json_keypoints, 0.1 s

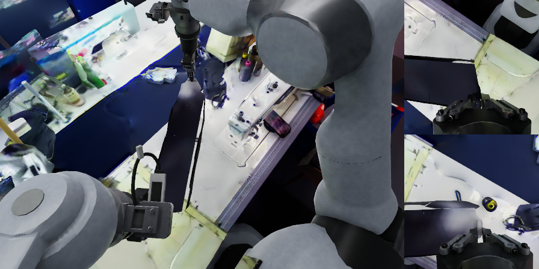R 553 -343 340, -1 -1 -100, 51 -86 0, 9. L 326 37 354, 2 -17 -99, -60 79 -15, 10. Camera 204 14 852, 31 -36 -88, -76 -65 0
{"right": {"points": [554.8, -341.2, 460.1, 545.8, -330.1, 340.1, 560.8, -355.3, 340.2]}, "left": {"points": [323.3, 57.4, 472.1, 317.1, 49.0, 351.6, 335.0, 25.4, 356.1]}}

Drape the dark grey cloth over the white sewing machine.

{"right": {"points": [541.4, -364.7, 472.1, 536.2, -357.4, 352.0, 545.6, -375.0, 352.2]}, "left": {"points": [330.1, 49.3, 480.0, 328.4, 33.8, 360.6, 339.5, 17.6, 364.2]}}
